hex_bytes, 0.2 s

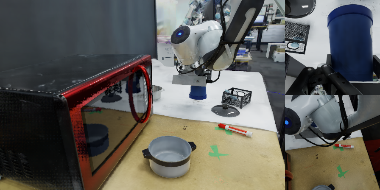R 257 263 869, 39 67 63, -86 2 51, 68. Camera 394, -2 35 94, 100 4 0

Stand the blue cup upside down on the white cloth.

8358148517F67D380AACF
